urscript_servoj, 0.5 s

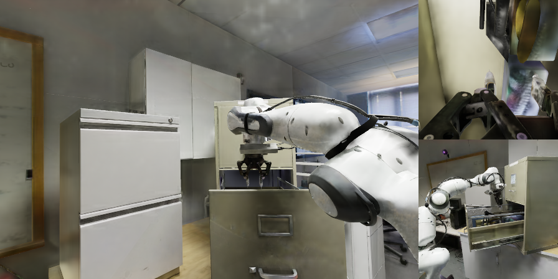R joints 43 29 -78 -70 25 88 16, 628 -149 380, 13 -12 -98, 69 72 1, 51. Camera 46 515 552, 80 -60 3, -60 -80 -3
servoj([0.7491, 0.5006, -1.3616, -1.2230, 0.4436, 1.5392, 0.2807])
rq_move(108)

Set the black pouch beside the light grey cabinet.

servoj([0.7402, 0.5280, -1.3680, -1.2173, 0.4620, 1.5331, 0.2738])
